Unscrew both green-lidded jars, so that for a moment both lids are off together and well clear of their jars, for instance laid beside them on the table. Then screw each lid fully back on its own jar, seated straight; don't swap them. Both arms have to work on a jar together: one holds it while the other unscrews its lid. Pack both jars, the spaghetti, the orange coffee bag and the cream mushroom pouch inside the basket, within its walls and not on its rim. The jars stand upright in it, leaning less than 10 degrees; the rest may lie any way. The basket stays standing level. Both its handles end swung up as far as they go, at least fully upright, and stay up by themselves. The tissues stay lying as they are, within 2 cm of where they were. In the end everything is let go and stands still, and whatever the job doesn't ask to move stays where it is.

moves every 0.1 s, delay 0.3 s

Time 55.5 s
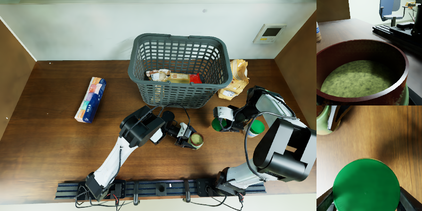C561 R581680327460592505508498600066 L556688306589505455455498411063

R504525498496512502490
R500525500498507501490
R498522499498505501490
R497516497497503502490
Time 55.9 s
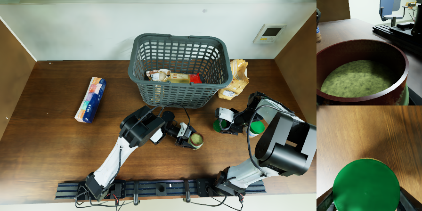C561 R586689328461592510525500597066 L556688306589505455455498411063

R498507499499503501490
R499504501
R499502501
hold
